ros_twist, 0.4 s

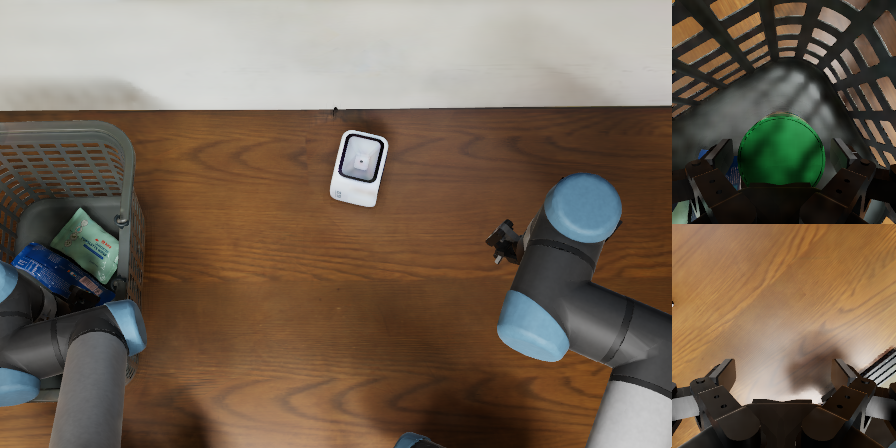R 328 -260 349, 0 -2 -100, -67 -74 2, 85. L 292 435 96, -9 -17 -98, -88 48 0, 85. Camera 44 9 1412, 32 0 -95, -1 -100 0

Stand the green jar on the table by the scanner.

right_twist: {linear: {x: 0.000, y: 0.000, z: 0.000}, angular: {x: 0.00, y: 0.00, z: 0.00}}
right_gripper: {position: 0.085}
left_twist: {linear: {x: 0.001, y: -0.001, z: 0.002}, angular: {x: 0.00, y: 0.00, z: 0.00}}
left_gripper: {position: 0.050}
